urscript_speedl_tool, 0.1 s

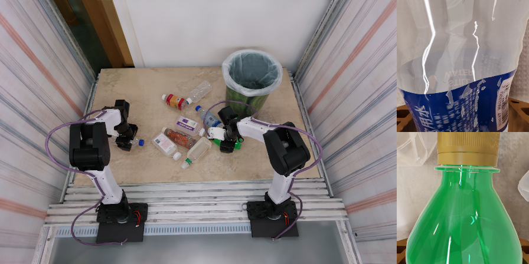R 129 952 476, -13 98 16, 16 -14 98, 59. L -321 950 477, 0 100 0, 20 0 98, 56. Camera 969, 0 87 49, 100 0 0

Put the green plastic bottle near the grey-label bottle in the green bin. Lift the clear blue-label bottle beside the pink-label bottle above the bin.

speedl(in_tool([0.000, 0.000, 0.000, 0.04, 0.00, 0.00]), a=5) # right
rq_move(205) # right
speedl(in_tool([0.000, 0.000, 0.000, 0.00, 0.00, 0.00]), a=5) # left
rq_move(212) # left
